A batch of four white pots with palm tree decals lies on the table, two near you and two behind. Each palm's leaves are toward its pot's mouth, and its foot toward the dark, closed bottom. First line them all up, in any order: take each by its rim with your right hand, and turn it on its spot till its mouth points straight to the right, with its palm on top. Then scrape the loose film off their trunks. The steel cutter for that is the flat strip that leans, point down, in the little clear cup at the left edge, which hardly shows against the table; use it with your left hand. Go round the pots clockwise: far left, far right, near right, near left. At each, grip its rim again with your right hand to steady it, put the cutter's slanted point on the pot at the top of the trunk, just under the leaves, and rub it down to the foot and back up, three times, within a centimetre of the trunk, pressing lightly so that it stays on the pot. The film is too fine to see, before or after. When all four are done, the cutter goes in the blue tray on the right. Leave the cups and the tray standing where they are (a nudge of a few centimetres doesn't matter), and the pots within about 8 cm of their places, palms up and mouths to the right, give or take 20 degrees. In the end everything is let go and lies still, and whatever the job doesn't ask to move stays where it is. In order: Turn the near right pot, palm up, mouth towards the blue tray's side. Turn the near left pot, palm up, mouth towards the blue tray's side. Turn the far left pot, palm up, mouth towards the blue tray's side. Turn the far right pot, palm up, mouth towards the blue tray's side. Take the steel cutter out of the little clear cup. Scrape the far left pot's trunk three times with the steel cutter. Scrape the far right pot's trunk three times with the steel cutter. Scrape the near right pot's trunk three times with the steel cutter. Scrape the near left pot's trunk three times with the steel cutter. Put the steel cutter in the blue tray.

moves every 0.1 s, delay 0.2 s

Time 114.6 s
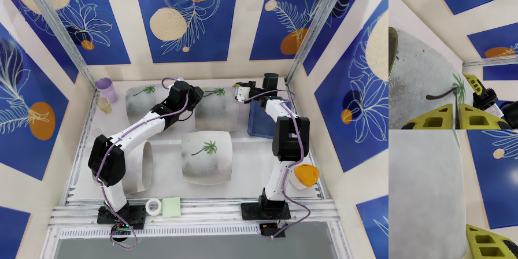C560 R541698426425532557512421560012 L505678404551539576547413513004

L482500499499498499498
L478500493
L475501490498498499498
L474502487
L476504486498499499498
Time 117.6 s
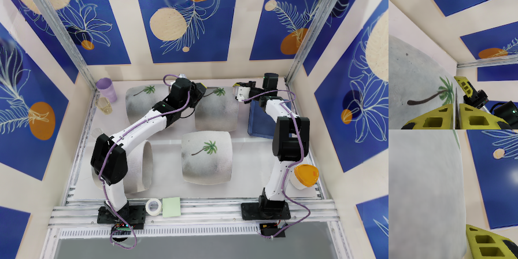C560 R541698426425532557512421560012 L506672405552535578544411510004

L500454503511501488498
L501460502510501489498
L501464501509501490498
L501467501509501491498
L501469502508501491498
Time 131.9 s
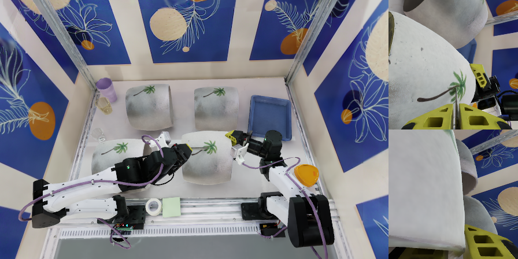C560 R527694357412511546510409541010 L492676335556548568553417516003

L478511486500503498498
L479512485500504497498
L480514485501504497498
L480515487501503497498
L480515491501501496498
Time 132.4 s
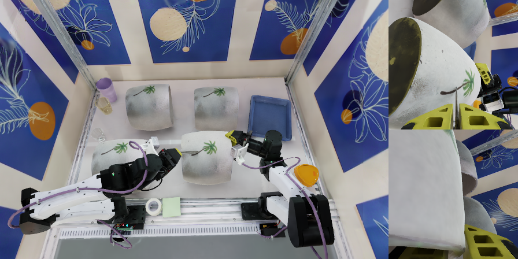C560 R527694357412511545510409541010 L481678330558545568550414514004

L478515495501499496498
L499492497502502492498
L521469498502505488498
L531466503501504491498
L535465506501503492498
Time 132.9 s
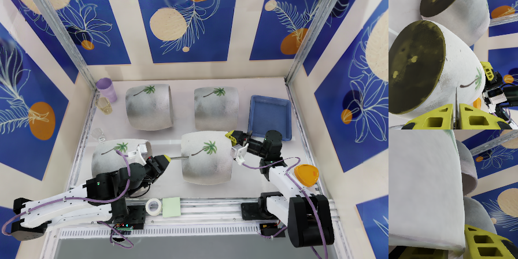C560 R527694357411511545510409541010 L474681327560542568546412513004

L534466510501502492498
L532467512502501491498
L532468512502501492498
L532470513502500492498
L532472513501500492498
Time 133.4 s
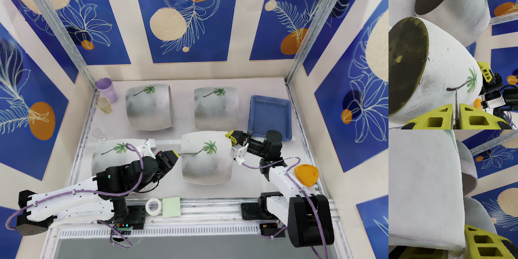C560 R527694357412511545510409541010 L482678331558546568551415514004

L531474514501500493498
L531475514501500493498
L531479514501500494498
L515491504501502497498
L500504496500502499498
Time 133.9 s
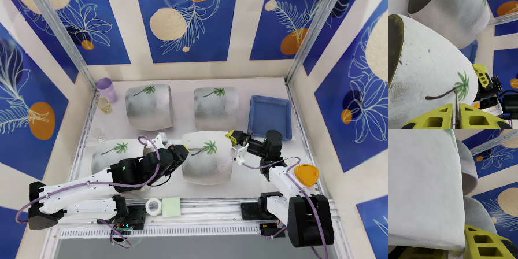C560 R527694357412511545510409541010 L491676335555549568554417517004

L492509492500503501498
L486510489500503499498
L483509488500503498498
L481511486500503497498
L481512484500504497498
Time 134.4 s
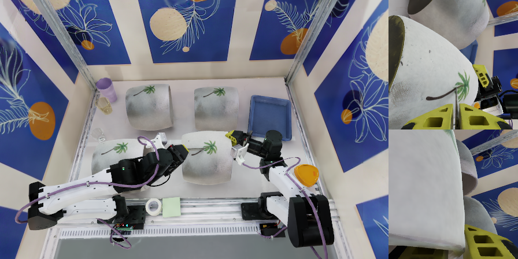C560 R527694357412511545510409541010 L487677333556548568553416516004

L481514485501504497498
L480515487501503497498
L478515492501501496498
L477515496501499496498
L499492497502502492498
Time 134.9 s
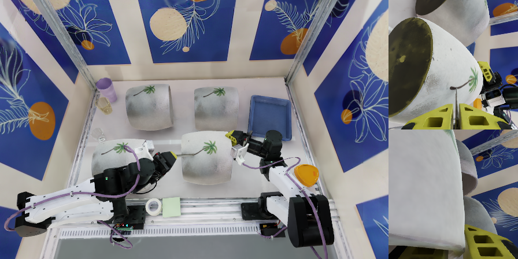C560 R527694357412511545510409541010 L477680328560543568548413513004

L521470498502505488498
L531466503501504490498
L536465507501503491498
L535465510501502492498
L533466512502501491498
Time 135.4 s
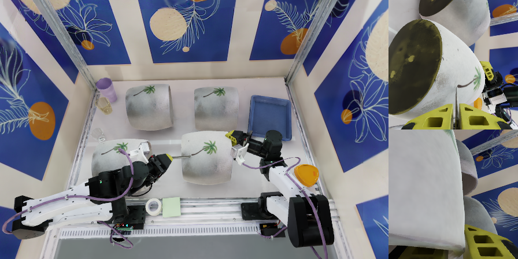C560 R527694357412511545510409541010 L477680328559544568548413513004

L533468512502501492498
L532469513502500492498
L532471514501500492498
L531474514501500493498
L530476514501500493498
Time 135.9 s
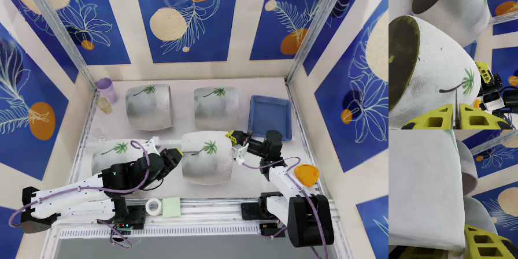C560 R527694357412511545510409541010 L486677332557547567552416515004

L530479513501500494498
L515491504501502497498
L500504496500502499498
L492509492500503500498
L486510489500503499498
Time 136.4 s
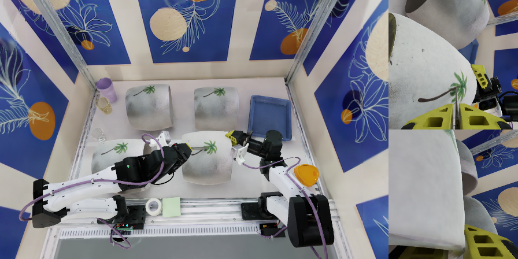C560 R527694357412511545510409541010 L492676335555549568554418517004

L484509488500503498498
L482511486500503497498
L481512485500504497498
L480514486501504497498
L480515487501503497498
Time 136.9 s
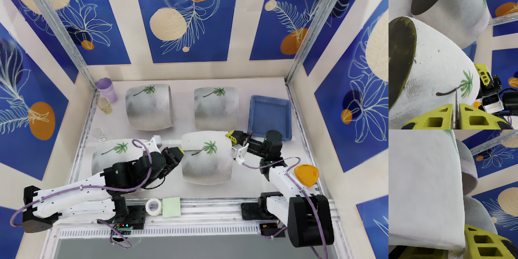C560 R527694357412511545510410541010 L483678331557546568551415515004

L479515491501501496498
L478515495501499496498
L499491497502502492498
L521469498502505488498
L531466503502504491498
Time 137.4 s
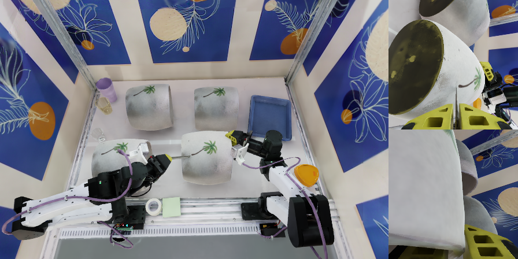C560 R527694357412511545510410541010 L473682327560541568546412513004

L536465506501503492498
L535465510501502492498
L533467512502501491498
L532468512502501492498
L531469513502500492498
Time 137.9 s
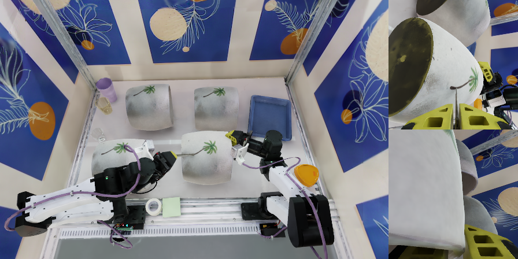C560 R527694357412511546510410542010 L481679330558545567550415514004

L532471514501500492498
L531474514501500493498
L530476514501500493498
L530479513501501494498
L524462505504502486498
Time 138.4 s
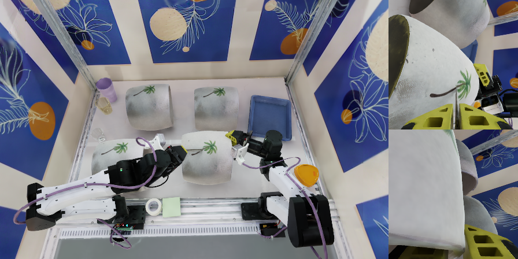C560 R527694357412511546510410542010 L490676334555549568553417516004

L518444497506504479498
L511437494507504476498
L508429495508503474498
L508443497507503478498
L510458499505502483498
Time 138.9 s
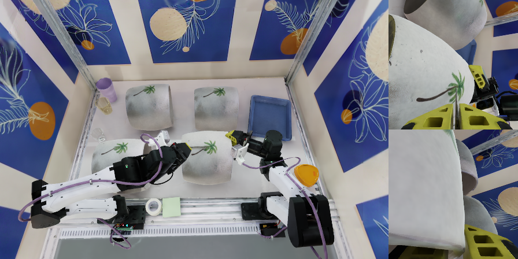C560 R527694357412511546510410542010 L491672335557546568550415515004

L510472500504502488498
L511478501503502489498
L510481501503501490498
L511482501503501491498
L510485502503501491498
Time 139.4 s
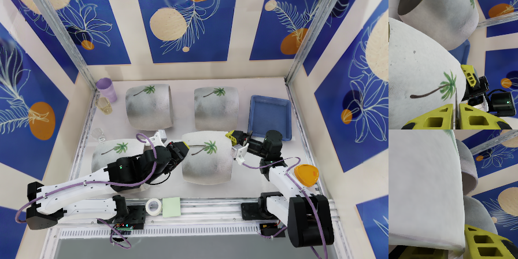C560 R527694357412511546510410542010 L490671334557545568550415515004

L511486502503501492498
L511488503503501492498
L511487503503501492498
L512485503503500491498
L513482503503501490498
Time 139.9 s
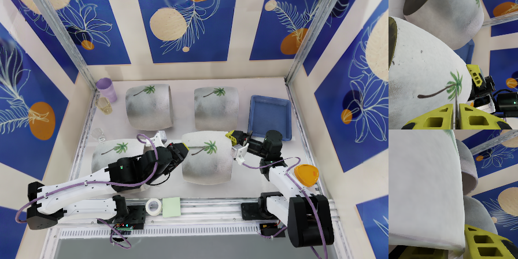C560 R527694357412511546510410542010 L490674334556548568553417515003

L513480503504500489498
L513479503504500489498
L512478503504500489498
L513477503504501488498
L513478503504501488498
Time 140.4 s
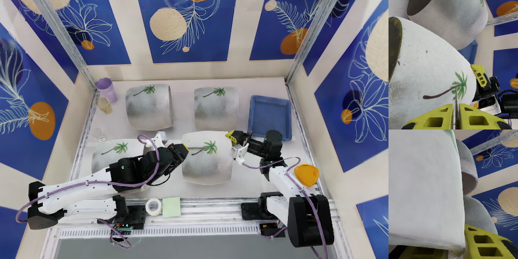C560 R527694357412511546510410542010 L489675334555549568554418516003

L513478503504501488498
L512479503503501489498
L510482502503501491498
L508486501502501493498
L506489501502501494498
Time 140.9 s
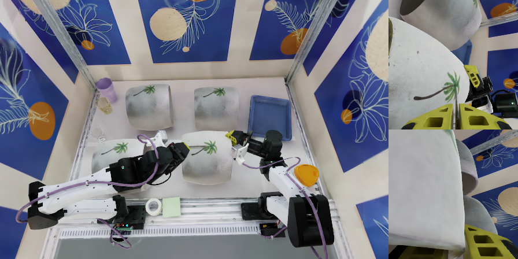C560 R527694357412511546510410542010 L491672335557545569550414514003

L504493500501501496498
L503496499
hold
hold
hold
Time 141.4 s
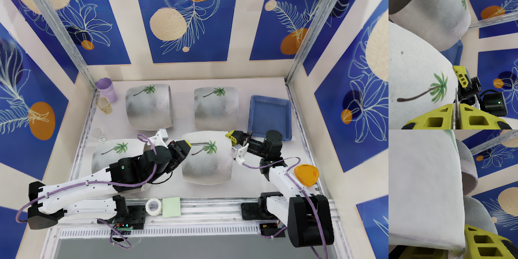C560 R527694357412511546510410542010 L493669335560540570545412512003

hold
hold
hold
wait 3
R500500500500500500540 L487497503499500504498
R500500499499500500540 L475493506499499508498
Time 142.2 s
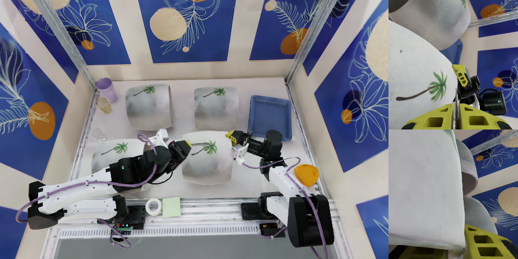C560 R527694357412511545510410542010 L493669335560540569545412512003

R501500501500501500537 L461490508499499512498
R501500502500502499515 L451482510500498514498
R501500502500502499508 L449481508500499514498
R502500502 L448487506498500517498
R502501503 L448495504497501519498
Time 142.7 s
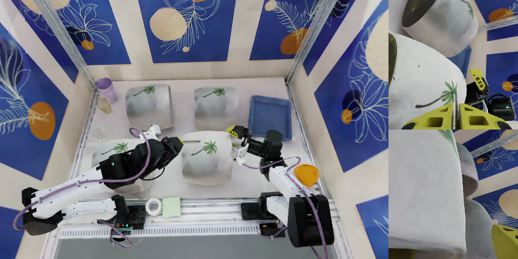C560 R527694356411511544510410542063 L482665339554547570554417514003

R502501503 L448498502496501520498
R501501503 L448498499496502520498
R501500503 L448496497496502520498
R501499503 L448496496497502519498
R508493497503500499500 L448496494496502519498
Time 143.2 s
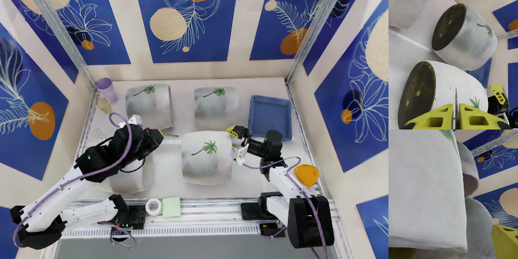C560 R527694357411512545510410543063 L461663343539560570571432518003

R516486492505499499500 L448497493496502520498
R521480487507498499500 L450496492496503519498
R522481484505496500500 L452498493495503520498
R520485481501494500500 L452500493494503520498
R519490481499493501500 L456500493494503519498
